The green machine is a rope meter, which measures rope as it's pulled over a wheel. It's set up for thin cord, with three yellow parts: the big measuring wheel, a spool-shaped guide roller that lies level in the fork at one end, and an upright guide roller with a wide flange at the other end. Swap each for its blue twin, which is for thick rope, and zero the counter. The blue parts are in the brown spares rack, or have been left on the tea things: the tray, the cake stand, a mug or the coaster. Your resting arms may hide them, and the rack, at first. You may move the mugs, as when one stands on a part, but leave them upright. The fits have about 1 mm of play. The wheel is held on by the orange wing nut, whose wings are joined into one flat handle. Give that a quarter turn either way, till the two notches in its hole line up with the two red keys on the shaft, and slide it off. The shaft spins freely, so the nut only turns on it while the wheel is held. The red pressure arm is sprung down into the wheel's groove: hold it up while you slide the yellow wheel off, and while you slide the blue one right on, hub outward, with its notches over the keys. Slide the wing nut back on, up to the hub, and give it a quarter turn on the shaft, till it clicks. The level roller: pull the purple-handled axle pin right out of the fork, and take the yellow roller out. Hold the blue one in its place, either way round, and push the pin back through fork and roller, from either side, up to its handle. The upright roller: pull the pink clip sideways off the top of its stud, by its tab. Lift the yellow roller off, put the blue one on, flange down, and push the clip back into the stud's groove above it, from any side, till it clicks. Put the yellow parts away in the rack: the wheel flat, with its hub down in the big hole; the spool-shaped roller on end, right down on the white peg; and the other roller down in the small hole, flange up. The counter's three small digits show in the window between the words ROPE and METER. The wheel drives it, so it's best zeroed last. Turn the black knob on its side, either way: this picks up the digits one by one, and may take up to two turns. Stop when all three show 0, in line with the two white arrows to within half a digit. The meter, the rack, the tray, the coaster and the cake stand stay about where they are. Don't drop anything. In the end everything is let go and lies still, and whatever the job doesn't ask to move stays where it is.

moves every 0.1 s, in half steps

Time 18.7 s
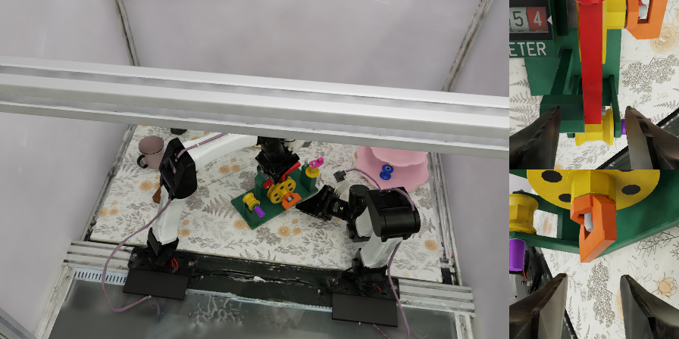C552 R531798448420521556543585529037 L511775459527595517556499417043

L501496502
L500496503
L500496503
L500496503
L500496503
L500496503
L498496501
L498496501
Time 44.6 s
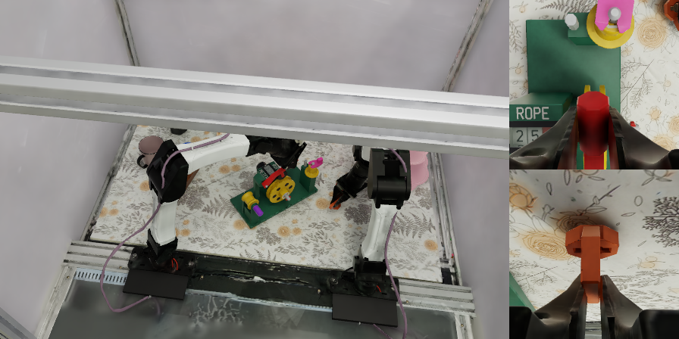C552 R562813458474596496562514423009 L528773471559571538554500416018

R493502414460498502491
R493502414460496502491
R493502414460496502491
R493502414461496500491
R495502416461496500491
R495502416461496500491
R495502416461496500491
R495502416461496500491
R495502416461496500491
R495502416461496500491
R500500500500500500491 L500500500
hold
R499500496
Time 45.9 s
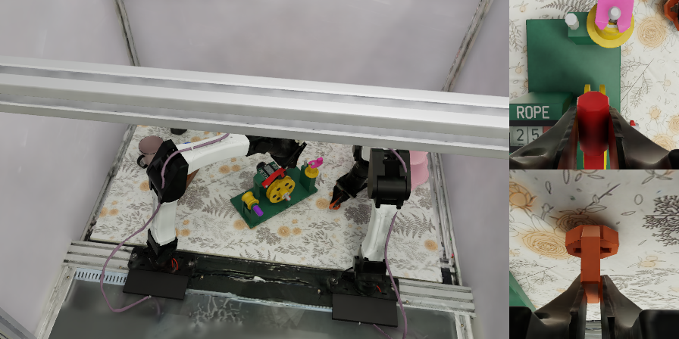C552 R562813458473596496562514423009 L528772471559571538554500416018

R498500494
R500500493
R501500492
R500500490
R498490484
R494478477493500500491
R499474467490508500491
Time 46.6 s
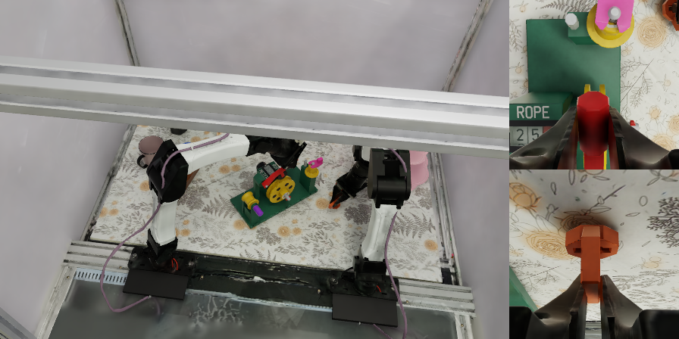C552 R562813459473596497562515423009 L528772471559571538554500416018

R505470455488516501491
R512470438486522500491
R518468429483528500491
R521466429484530502491
